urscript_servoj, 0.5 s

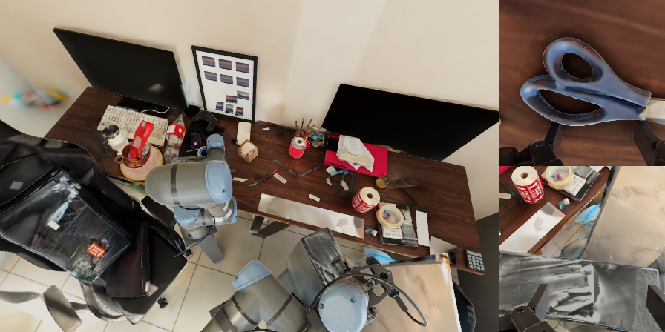R joints -72 -53 -111 -77 81 15, 372 -286 442, 51 0 -86, 0 -100 0, 88. L joints -22 -81 -151 -49 91 2, 205 383 10, -7 -16 -98, 91 -41 0, 67. Camera 77 -209 1194, 22 45 -86, 90 -45 0
servoj([-1.2531, -0.9205, -1.9394, -1.3381, 1.4104, 0.2673]) # right
rq_move(0) # right
servoj([-0.3871, -1.4092, -2.6340, -0.8494, 1.5825, 0.0271]) # left
rq_move(61) # left

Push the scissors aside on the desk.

servoj([-0.4421, -1.4941, -2.5755, -0.7869, 1.5858, 0.0557]) # left
rq_move(62) # left
